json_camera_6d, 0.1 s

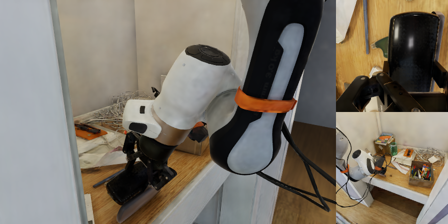R -73 156 544, -40 71 58, 68 65 -34, 62. Camera 413, 0 -94 -33
{"arm": {"position": [-0.073, 0.156, 0.544], "rotation": [0.617, -0.260, 0.742, 0.680, 0.651, -0.338], "gripper": 0.062}}

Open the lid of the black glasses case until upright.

{"arm": {"position": [-0.072, 0.156, 0.541], "rotation": [0.612, -0.260, 0.747, 0.684, 0.648, -0.334], "gripper": 0.022}}
